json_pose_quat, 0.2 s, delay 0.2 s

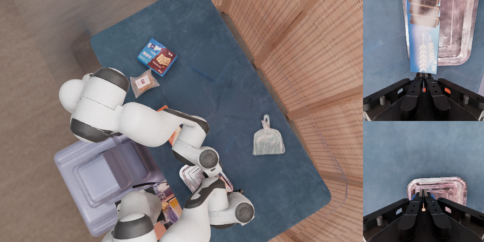R 389 -336 101, 1 -1 -100, -98 -21 -1, 1. L 341 -115 96, -1 1 -100, -98 -21 1, 1. Camera 272 -45 1383, 4 9 -99, 92 -39 0
{"right": {"position": [0.389, -0.336, 0.101], "rotation": [0.000, 0.779, -0.627, 0.006], "gripper": 0.001}, "left": {"position": [0.341, -0.115, 0.096], "rotation": [0.001, 0.778, -0.628, -0.007], "gripper": 0.001}}

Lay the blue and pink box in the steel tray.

{"right": {"position": [0.388, -0.339, 0.086], "rotation": [0.001, 0.785, -0.620, 0.002], "gripper": 0.000}, "left": {"position": [0.339, -0.130, 0.084], "rotation": [0.000, 0.786, -0.619, -0.001], "gripper": 0.000}}
